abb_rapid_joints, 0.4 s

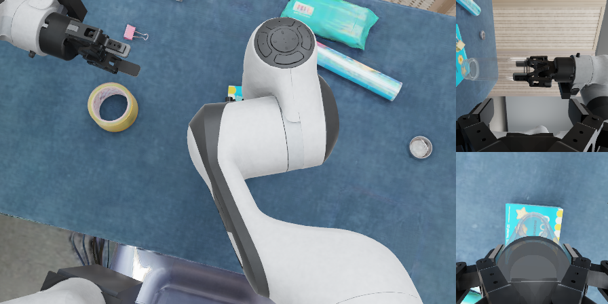R joints -5 4 34 -122 -3 125 144, 478 16 240, 0 0 -100, -38 92 0, 65. L joints 35 23 -4 -118 -64 71 10, 479 267 279, 1 -100 0, 0 0 100, 85. Camera 243 -6 1086, 18 7 -98, 36 -93 0
T_ROB_R: MoveAbsJ [-4.8,3.8,33.9,-122.1,-2.6,124.9,143.5], vmax, fine, tool0;
T_ROB_R: g_MoveTo 64.9;
T_ROB_L: MoveAbsJ [35.3,22.6,-3.6,-118.2,-63.9,71.3,9.8], vmax, fine, tool0;
T_ROB_L: g_MoveTo 84.8;

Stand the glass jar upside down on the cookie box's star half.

T_ROB_R: MoveAbsJ [-4.9,3.7,34.0,-122.2,-2.6,124.8,143.5], vmax, fine, tool0;
T_ROB_R: g_MoveTo 24.8;
T_ROB_L: MoveAbsJ [35.3,22.4,-3.6,-118.4,-63.9,71.6,9.9], vmax, fine, tool0;
